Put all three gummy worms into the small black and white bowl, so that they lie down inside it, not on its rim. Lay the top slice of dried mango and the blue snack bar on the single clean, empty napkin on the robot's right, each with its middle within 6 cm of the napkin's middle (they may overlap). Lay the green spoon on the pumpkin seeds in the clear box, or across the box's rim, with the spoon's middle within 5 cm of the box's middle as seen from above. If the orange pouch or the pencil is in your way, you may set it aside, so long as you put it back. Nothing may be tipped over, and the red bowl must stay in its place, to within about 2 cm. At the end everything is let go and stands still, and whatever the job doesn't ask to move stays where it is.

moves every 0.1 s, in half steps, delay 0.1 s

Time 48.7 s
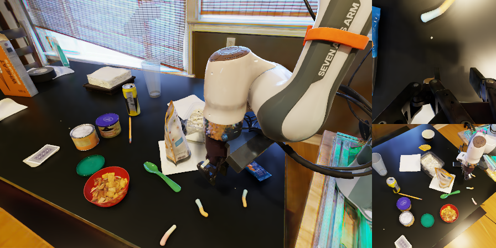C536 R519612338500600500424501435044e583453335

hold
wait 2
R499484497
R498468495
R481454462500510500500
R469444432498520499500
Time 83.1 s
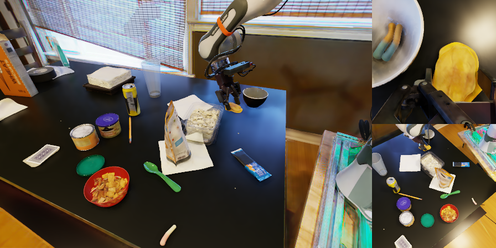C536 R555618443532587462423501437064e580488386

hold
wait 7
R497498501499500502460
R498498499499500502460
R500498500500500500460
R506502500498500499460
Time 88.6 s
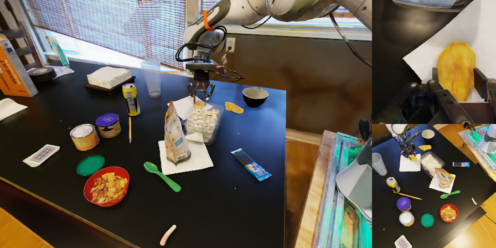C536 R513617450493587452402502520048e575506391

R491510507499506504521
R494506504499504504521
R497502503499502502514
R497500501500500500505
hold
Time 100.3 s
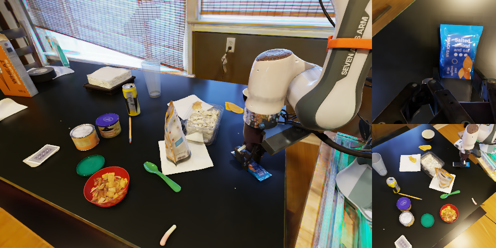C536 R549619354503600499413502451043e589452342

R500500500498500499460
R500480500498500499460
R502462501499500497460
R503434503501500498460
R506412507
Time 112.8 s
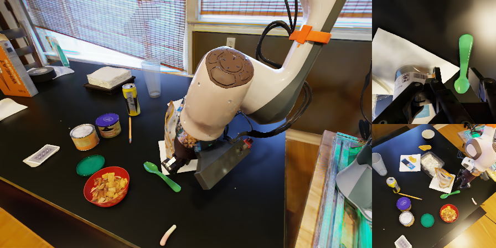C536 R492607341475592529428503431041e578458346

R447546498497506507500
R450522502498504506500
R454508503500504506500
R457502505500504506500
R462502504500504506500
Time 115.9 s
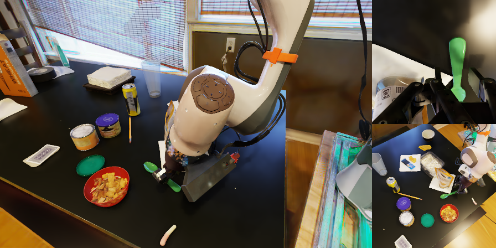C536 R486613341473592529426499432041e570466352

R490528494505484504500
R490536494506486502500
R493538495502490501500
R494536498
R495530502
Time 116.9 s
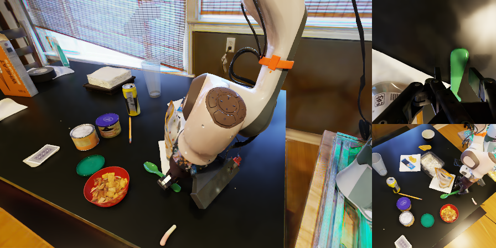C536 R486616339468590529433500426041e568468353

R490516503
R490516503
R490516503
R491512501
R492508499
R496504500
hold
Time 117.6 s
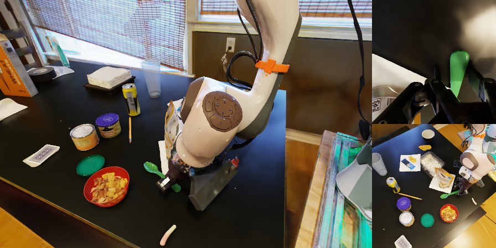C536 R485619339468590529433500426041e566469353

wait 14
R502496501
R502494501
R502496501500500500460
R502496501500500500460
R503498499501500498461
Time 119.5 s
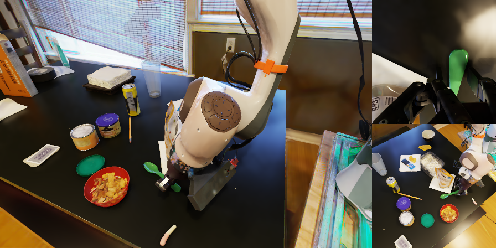C536 R485619340468590529433500426028e566469353

R503500499501500498471
R503500499501500498480
R503500497501500498481
R503482499501500498481
R503462499
R503434499
R501412496
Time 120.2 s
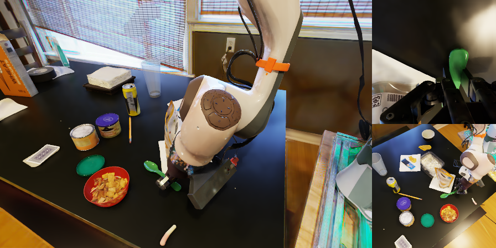C536 R485616340468590530432501426018e568467352

R503426497
R506450500
R511478500
R510496497
R506502496492500499490
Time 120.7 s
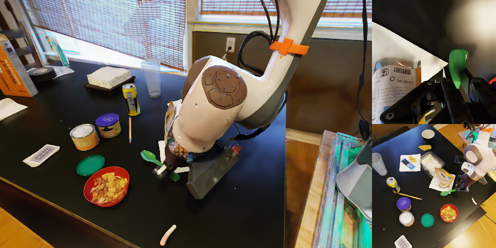C536 R485606340468589532433502426018e573461347

R501502496494500500490
hold
R497500497
R496500494
R495500496
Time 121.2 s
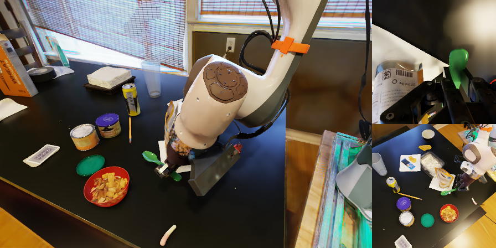C536 R486606340468590529433500426018e574461348

R496502499
hold
hold
hold
hold
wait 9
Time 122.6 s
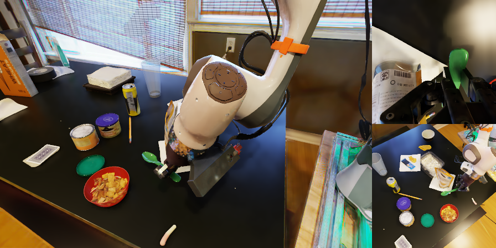C536 R485607340468590529432500426018e574461348

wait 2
R500480500
R500460500
R502412501
R504368500
R511330504
R524360510506500502490
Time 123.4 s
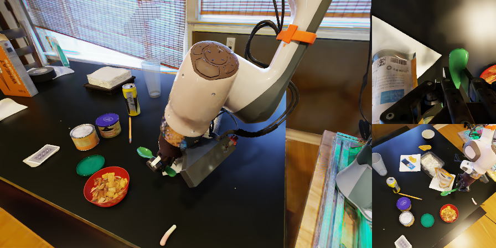C536 R481594338469592526432498426018e580456342

R535366514510502502490
R542400514508502501490
R539392516506502500490
R536408517506502502490
R533376520507502503490
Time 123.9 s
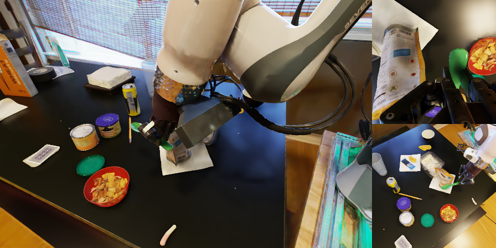C536 R482573340470592526432498427018e597448324

R538350528507506503490
R544324537506510500490
R565348575507524499490
R581384605503534497490
R597438635501544498490
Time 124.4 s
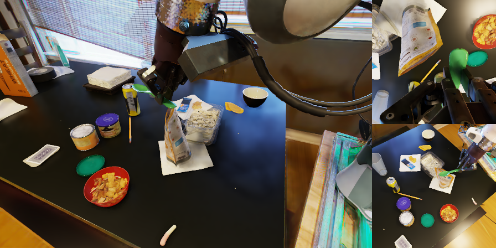C536 R488547350472591531425500434018e612446310

R601478652499550497490
R604512660499552497490
R605532658499554497490
R599566645501552498490
R589594632504548500490
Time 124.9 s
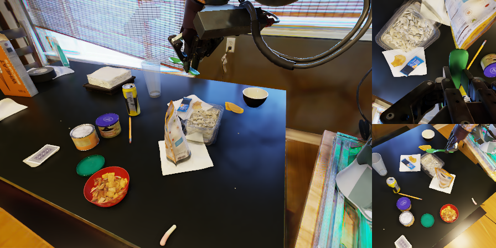C536 R505546380484592537408500460018e615447309

R568632605506540500490
R551662583504532501490
R532682554501524503490
R518682535499518504490
R504640517495512507490
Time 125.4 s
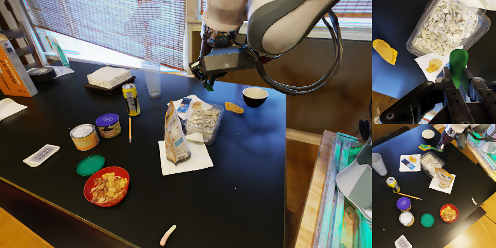C536 R518573397494589545402504478018e604447323

R493632508493508508490
R484630507494506509490
R481628505497506507490
R483626504496506505490
R483602504496506505490
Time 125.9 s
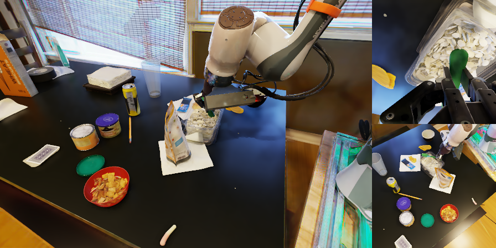C536 R519597398493590543402502480018e596452348

R481578503499504504490
R483544504
R486520503
R490504503
R493498501
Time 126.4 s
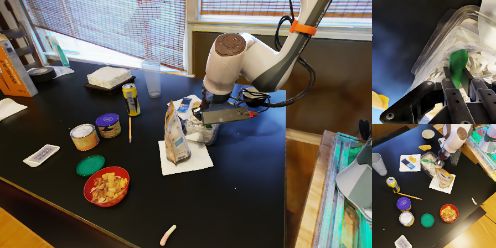C536 R517607398493591541402501481018e592458361

R497498501504502501522
R499498502504502501522
R499498502502502501522e491498490
R499498502502502501514
R500496500502502501505
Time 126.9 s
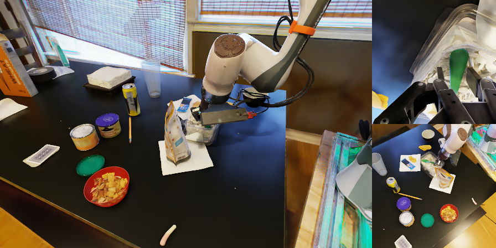C536 R517607399493590542402501482041e591458361

R499494497
R501494498
R504494501
R504496501
R503496499
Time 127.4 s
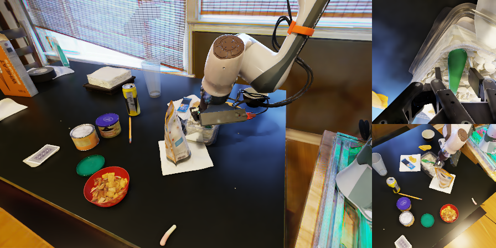C536 R517606399493590543401500483041e590458360

R501498496
R502500494
R504500495
R504502495
R504502495
R503500497
hold
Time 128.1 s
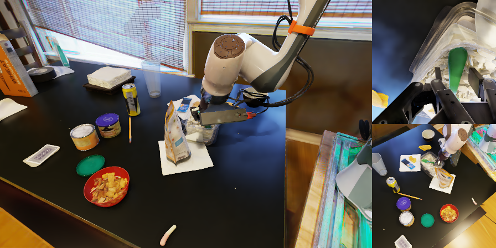C536 R517606399493590543402500483041e591458359

hold
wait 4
R500482500
R500462500
R499420491499494497494
R498384484499486493494
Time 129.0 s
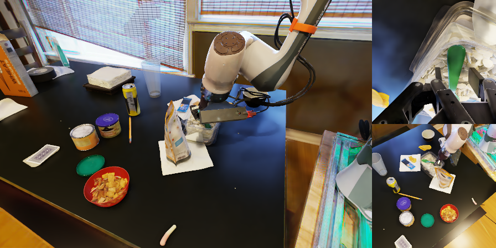C536 R516603398493591541401499484039e592455354

R491378453498466484500
R498404452502464484500
R498420430503454477500
R502448441500460478500
R490460416496442473500
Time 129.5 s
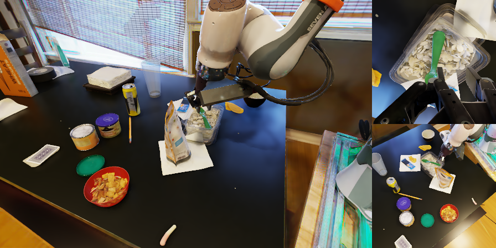C536 R512585388492592537407506464034e597448336

R480466393494426465500
R469478367491412462500
R464484352490404460500
R462490347490400461500
R459496350489398463500
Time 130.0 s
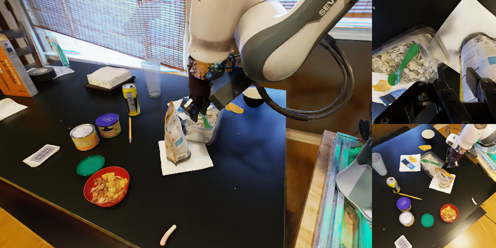C536 R506581365493596529440519422034e599447324

R451496352485398466500
R448498350483396467500
R445504347480396470500
R442510343479396472500
R441524341475396475500
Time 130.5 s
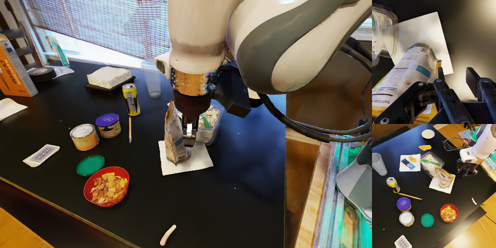C536 R499580338494598519503520402034e597448322

R441536341475396475500
R440566347474400479500
R441592356475404481500
R449622385478424485500e349584608
R453644408479440487500e345598593
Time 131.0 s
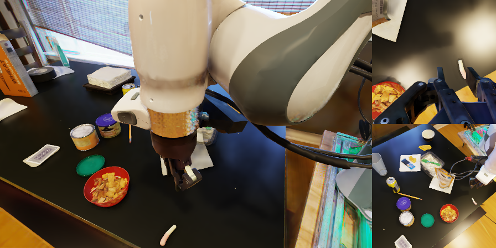C536 R492589311496600507560508420034e584453332

R461644441484462491500
R467636463490476494500
R472608478493486495500
R474582485496492499500
R475550488
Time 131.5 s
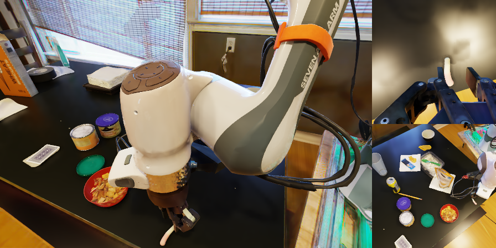C536 R490609305500600501572501431034e567463340

R476528490
R478514491
R481510494
R483512493
R485512494
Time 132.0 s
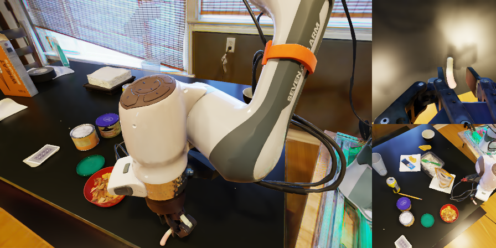C536 R488612304499600500573501431034e563467342

R489512496
R493510497
R496508500
R499504502
hold
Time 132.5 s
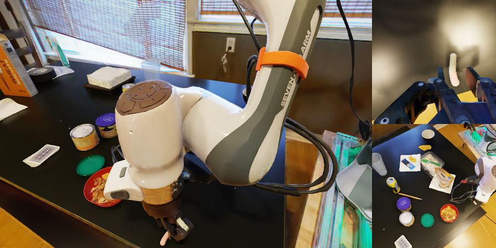C536 R486614304499600500573500432034e562468342

R502498501
R504496501
R504496501
R504496501
R501496503
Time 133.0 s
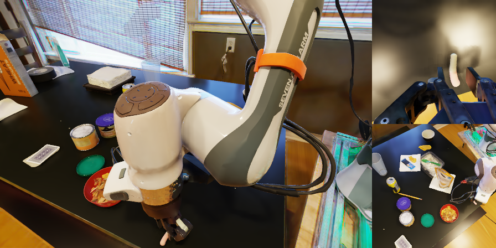C536 R486614304499600500573501432034e561469342

R501496503
R502496501
R502496501
R502496501
R502496501
R502496501
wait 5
R501502496498486499500
R500506496498472499500
R494512493498466499500
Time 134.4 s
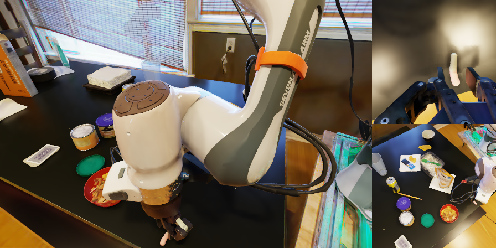C536 R486614303499600501576501435034e561469342

R489520496498468499500
R487526495498478499500
R485532494496486499500
R487534495496492499500
R486534497496494499500
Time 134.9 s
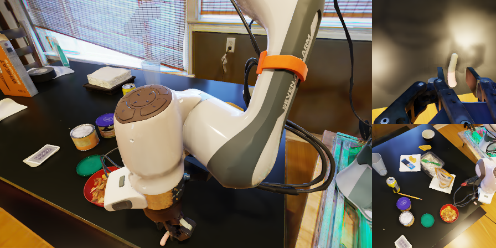C536 R487615303499600502583501444034e561469342

R490530498496494499500
R490526498
R490520498
R488518497
R486516497
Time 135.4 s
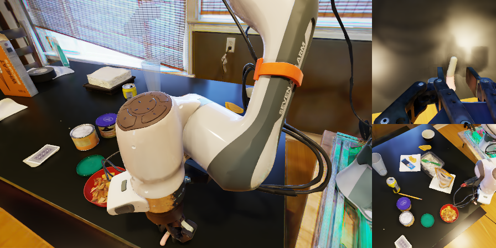C536 R487617303500600502583501445034e559471343

R486516497
R486516497
R486516497
R486516497
R488512497
R491508496
R494502498
hold
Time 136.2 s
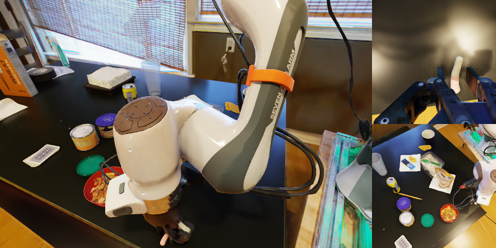C536 R486620303500600500584500446034e558473344

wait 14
R504496501
R502494501
R504496501500502500465
R504498501500502500465
R504498500500502500468
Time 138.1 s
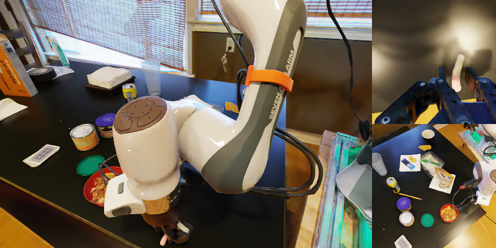C536 R485619303500600500584500446022e558473344

R504498500500502500478
R507494499500502500488
R507494499500502500489
R507476499500502500489
R504456500500502500490
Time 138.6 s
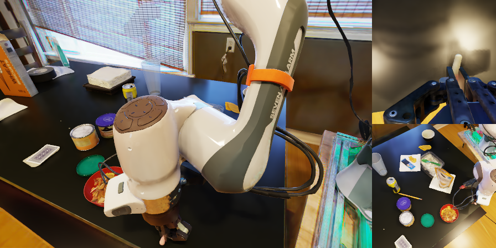C536 R485619303500600500584500446009e559472344

R504430500
R510408502
R515426506
R519450507
R521478506
